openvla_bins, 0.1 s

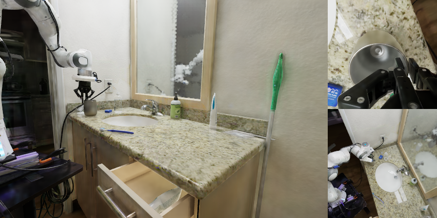R -550 -48 1122, -9 99 14, -96 -5 -28, 16. Camera 240, 2 -99 -16

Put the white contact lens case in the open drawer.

128 128 128 128 128 128 75
